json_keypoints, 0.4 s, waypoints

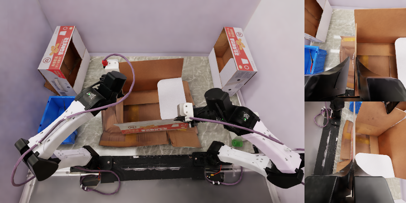R 104 -89 289, 11 88 -47, 95 5 32, 2. L 272 169 282, 85 5 -52, 5 -100 -1, 21. Camera -191 45 943, 50 -6 -86, -5 -100 4
{"right": {"points": [90.6, -194.1, 344.7, 93.8, -89.3, 285.3, 114.3, -88.2, 292.3]}, "left": {"points": [170.3, 162.9, 345.2, 273.4, 148.6, 282.1, 271.2, 189.1, 282.4]}}

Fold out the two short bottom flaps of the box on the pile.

{"right": {"points": [90.4, -194.1, 344.5, 94.6, -89.2, 285.5, 113.5, -88.3, 291.9]}, "left": {"points": [159.7, 186.2, 333.4, 266.3, 170.7, 279.6, 265.6, 190.4, 276.4]}}
